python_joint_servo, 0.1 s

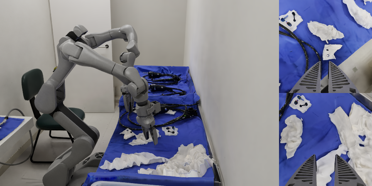R joints 75 -67 -151 -78 58 -32 49, 527 -480 116, 19 19 -96, 69 -72 0, 60. L joints -58 4 112 -93 -172 37 50, 367 -169 155, 4 -18 -98, -60 -79 13, 23. Camera 577 -1711 835, -9 94 -34, 100 9 0
right.servo_j([1.309, -1.162, -2.630, -1.367, 1.007, -0.553, 0.852])
right.gripper.move(0.060)
left.servo_j([-1.018, 0.069, 1.951, -1.615, -2.995, 0.640, 0.880])
left.gripper.move(0.023)

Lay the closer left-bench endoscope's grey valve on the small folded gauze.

right.gripper.move(0.062)
left.servo_j([-1.056, 0.143, 1.871, -1.654, -3.059, 0.689, 0.976])
left.gripper.move(0.028)
